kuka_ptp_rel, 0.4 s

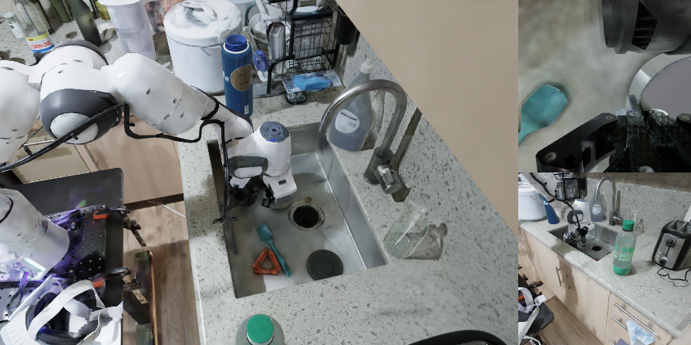R joints 1 47 -1 -99 5 148 33, 671 18 -108, 4 6 -100, 62 78 7, 5. Camera 472 -564 822, 16 60 -79, 97 -25 0

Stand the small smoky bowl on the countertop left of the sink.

PTP_REL {A1 -0.78, A2 -12.23, A3 1.82, A4 -5.10, A5 -1.63, A6 -7.53, A7 -7.95}
GRIP(0.1)
